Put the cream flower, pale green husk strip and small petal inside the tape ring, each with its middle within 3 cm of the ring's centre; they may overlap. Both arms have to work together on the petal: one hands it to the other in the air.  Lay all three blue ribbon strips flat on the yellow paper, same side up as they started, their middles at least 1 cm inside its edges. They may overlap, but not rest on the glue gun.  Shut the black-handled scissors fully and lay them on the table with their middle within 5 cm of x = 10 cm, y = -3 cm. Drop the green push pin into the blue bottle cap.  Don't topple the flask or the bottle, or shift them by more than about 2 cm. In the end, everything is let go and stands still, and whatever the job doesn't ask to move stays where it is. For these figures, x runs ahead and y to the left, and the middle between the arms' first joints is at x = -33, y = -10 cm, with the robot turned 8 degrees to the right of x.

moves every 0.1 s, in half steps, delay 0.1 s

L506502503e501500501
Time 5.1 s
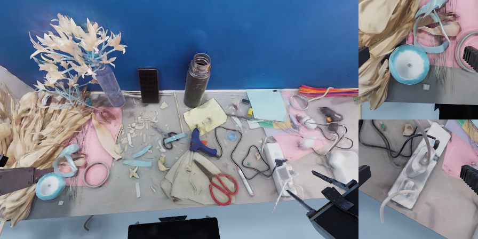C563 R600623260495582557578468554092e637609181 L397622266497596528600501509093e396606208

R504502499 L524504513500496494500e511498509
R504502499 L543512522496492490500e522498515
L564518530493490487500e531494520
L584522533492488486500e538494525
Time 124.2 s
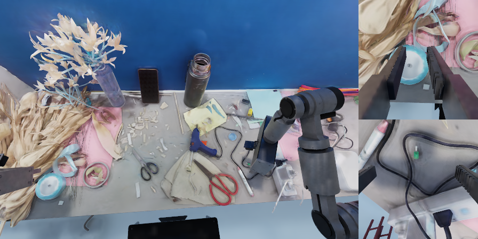C563 R576643279519597483545507589081e590596236 L398622266497596528600501508021e395606209

hold
R501506499500500500460
R503514500500502500460
R501516499500502500460
R500512500500500500460
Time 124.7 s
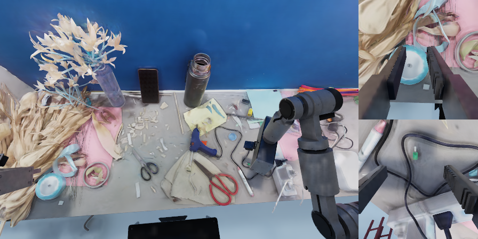C563 R577644279519597483545507589052e590596236 L398622266497596528600501508021e395606209

R500510500500500500469
R500510500500500500482
R501510499500500500494
R500510500
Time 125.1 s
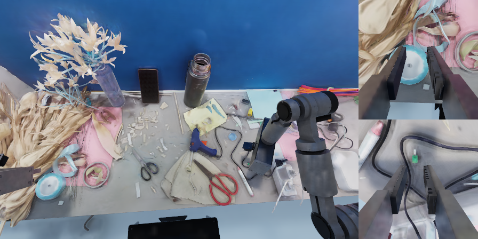C563 R577646279519597483545507589017e590597235 L398622266497596528600501508021e395606209

R500508500
R500506500
R500506500
R500506500
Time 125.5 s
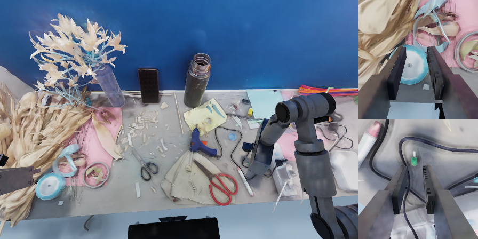C563 R577648279519597483545507589016e590598235 L398622266497596528600501508021e395606209

R501506499
R501506499
R500506500
R500504500
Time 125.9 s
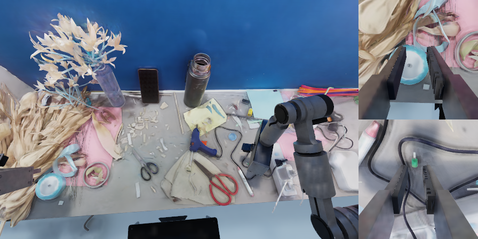C563 R577649279519597483545507589016e590598234 L398622266497596528600501508021e395606209

R500504500
R500504500
R500504500
R500506500
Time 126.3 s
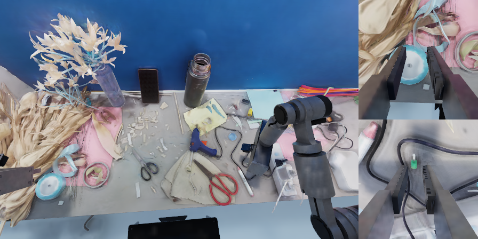C563 R577650279519597483545507589016e590598234 L398622266497596528600501508021e395606209

R501506501
R500504500
hold
hold
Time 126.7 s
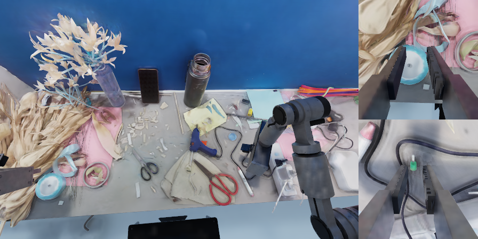C563 R577651279519597483545507589016e590599234 L398622266497596528600501508021e395606209

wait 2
R499502501
R497502503
R497502503
hold
R499504501
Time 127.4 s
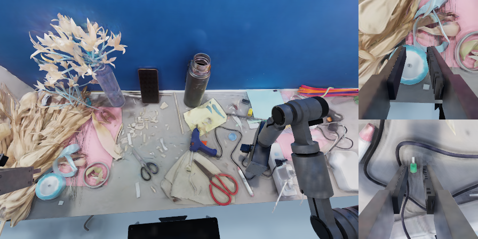C563 R577652279519597482545507589016e590599233 L398622266497596528600501508021e395606209

R499504501
R499504501
hold
R500504500
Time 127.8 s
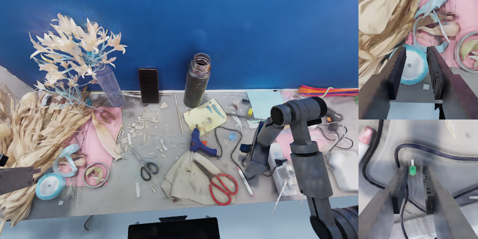C563 R577652279519597482545507589016e590599233 L398622266497596528600501508021e395606209

R500504500
R499504501
R499504501
hold
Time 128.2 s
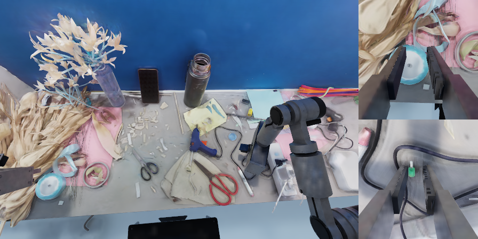C563 R577653279519597482545507589016e590599234 L398622266497596528600501508021e395606209

hold
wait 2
R500500500500502500484
R500500500500502500484
R500500500500500500494
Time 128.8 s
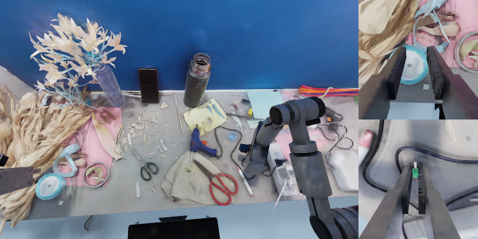C563 R576653279519597482546507589006e590598234 L398622266497596528600501508021e395606209

hold
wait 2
R500488500
R500476500
R500472500
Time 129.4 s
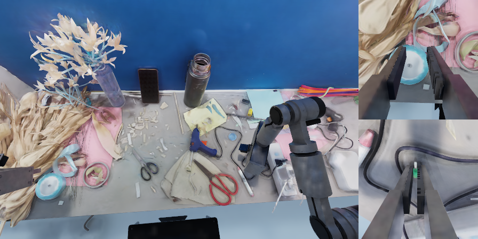C563 R576652279519597482546508588005e590598234 L398622266497596528600501508021e395606209

R500472500
R501484499
R501494499
hold
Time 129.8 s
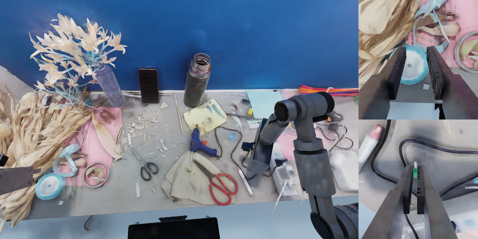C563 R576648279519597482546507589005e589597235 L398622266497596528600501508021e395606209

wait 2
R493500518503500503496e496494507
R476500562511502512496e488478520
R458498607519502520496e480464531
R448494625524502525496e477454536
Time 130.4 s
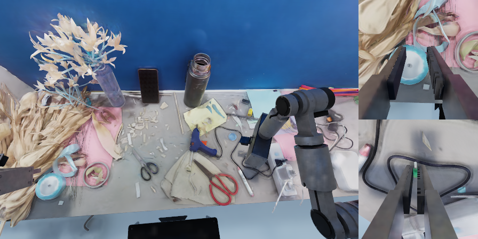C563 R573648288513598487546505588005e588594238 L398622266497596528600501508021e395606209

R447488612522500523496e478456532
R462490573514500514496e485470522
R482494528506500506496e493486510
R496498504
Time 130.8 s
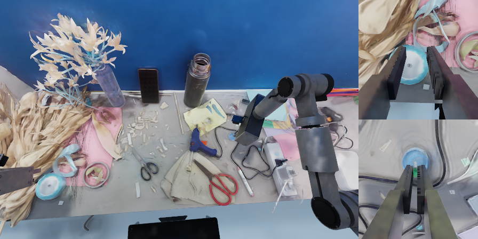C563 R564646307500600500546500589005e584587243 L398622266497596528600501508021e395606209

hold
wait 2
R501502499
R501506499
R503508497
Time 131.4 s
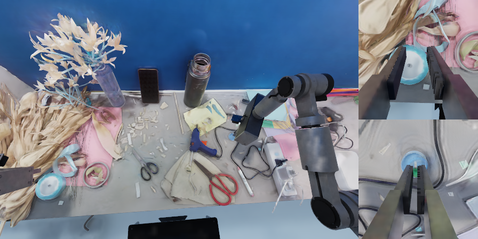C563 R564646307500600500546500589005e584587243 L398622266497596528600501508021e395606209

R502506496
R500506497
R500506500
R500504500
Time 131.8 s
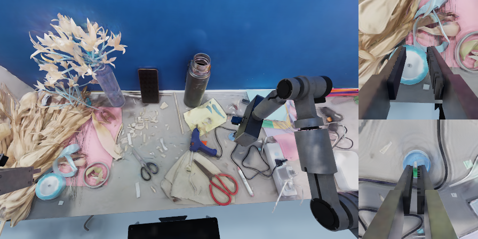C563 R564647307499600500546500589005e584588242 L398622266497596528600501508021e395606209

R501504499
R501506499
R500506500
R500504500
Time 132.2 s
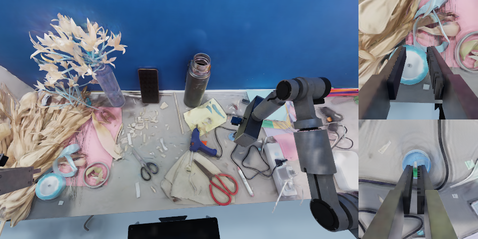C563 R564648306499600500546500589005e584588242 L398622266497596528600501508021e395606209

R500504500
R500504500
R500506500
R500506500
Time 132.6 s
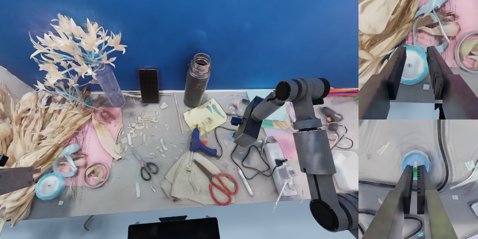C563 R564649307499600501546500589005e584588242 L398622266497596528600501508021e395606209

R500504500e489500497
Re489500497
hold
hold
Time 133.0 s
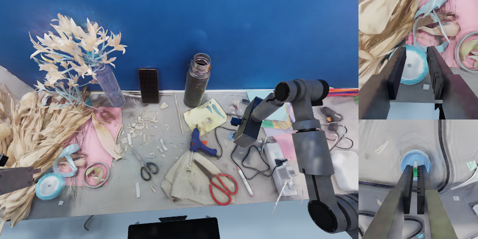C563 R564650306500600500546500589005e583589241 L398622266497596528600501508021e395606209

hold
R500500500500500500514
R500502500500500500511
R499502499500500500505
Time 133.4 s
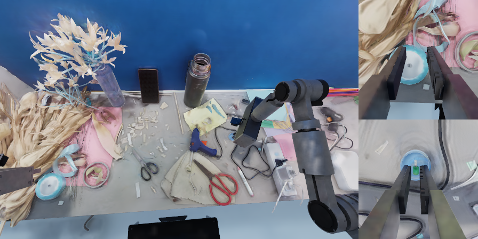C563 R564650307500600500546500589013e583589241 L398622266497596528600501508021e395606209

hold
hold
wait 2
R500488500
R500474500
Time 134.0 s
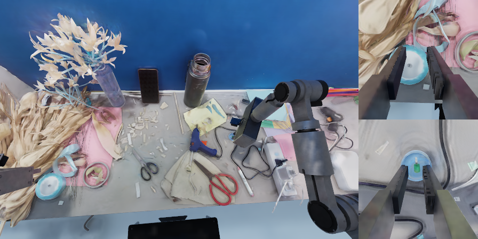C563 R564650306500600500546500589015e583589241 L398622266497596528600501508021e395606209

R500472500
R501472501
R500482500
R500480500
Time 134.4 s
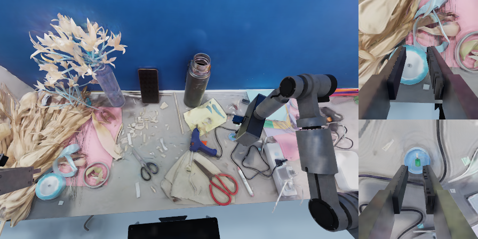C563 R564645306500600500546500589015e583587242 L398622266497596528600501508021e395606209

R500474500
R500472500
R500472500
R500482500
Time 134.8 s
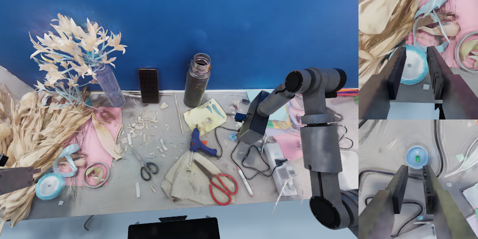C563 R564639306500600500546500589015e583586244 L398622266497596528600501508021e395606209

R499494501
hold
hold
hold
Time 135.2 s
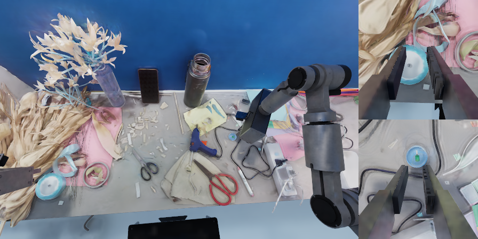C563 R564638306500600500546500589015e583585244 L398622266497596528600501508021e395606209

hold
hold
hold
hold
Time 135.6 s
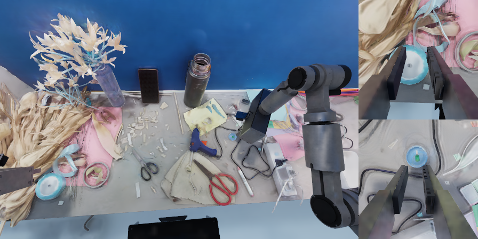C563 R564638306500600500546500589015e583585244 L398622266497596528600501508021e395606209

hold
hold
hold
hold
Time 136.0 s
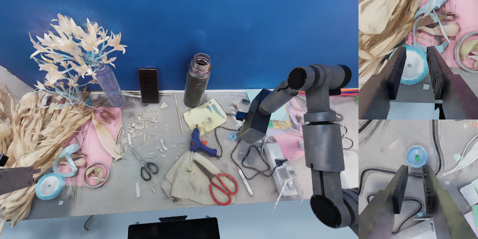C563 R564638306500600500546500589015e583585244 L398622266497596528600501508021e395606209

hold
hold
hold
hold
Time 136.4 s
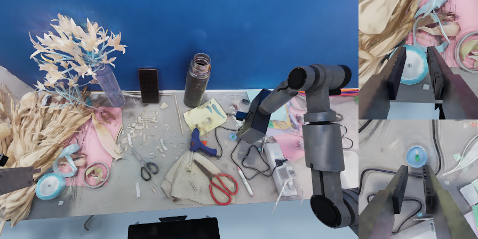C563 R564638306500600500546500589015e583585244 L398622266497596528600501508021e395606209

done
